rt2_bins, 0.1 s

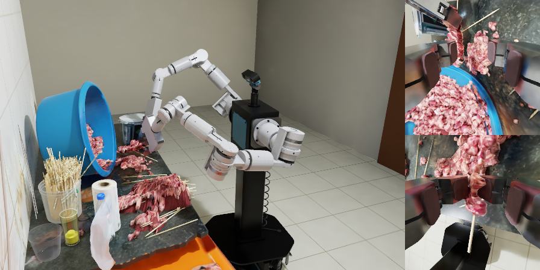R 603 -185 861, 30 39 -87, 19 -92 -35, 17. L 621 -36 909, 14 -78 -61, -21 58 -79, 66. Base. Head 0 30. Camera 787 1795 1640, -25 -91 -34, -97 26 0

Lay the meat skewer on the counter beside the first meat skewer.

0 129 124 127 125 126 125 215 128 128 128 128 128 128 92 128 128 128 128 128
